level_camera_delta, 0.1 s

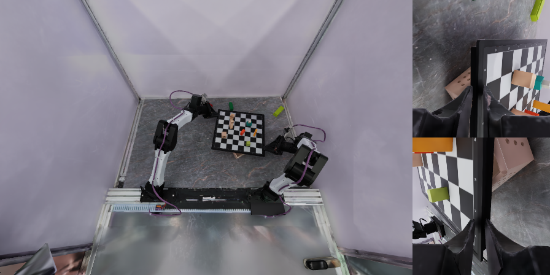R 330 881 416, -67 53 52, 55 82 -13, 12. L 46 887 672, 75 51 42, 58 -81 -6, 10. Camera 982, -2 87 49, 100 3 0

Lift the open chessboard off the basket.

R502490503504499498488 L503483500502501499490
